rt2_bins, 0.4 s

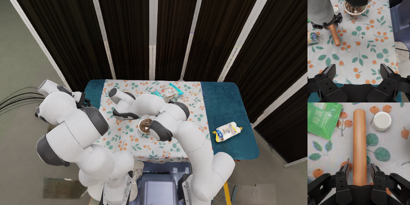R 501 220 21, 13 -31 -94, -91 -41 1, 42. L 346 456 233, 2 -50 -86, -100 -5 0, 85. Camera -169 35 1176, 56 2 -83, 6 -100 2

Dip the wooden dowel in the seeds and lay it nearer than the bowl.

0 128 128 128 128 128 128 128 128 128 128 128 128 128 0
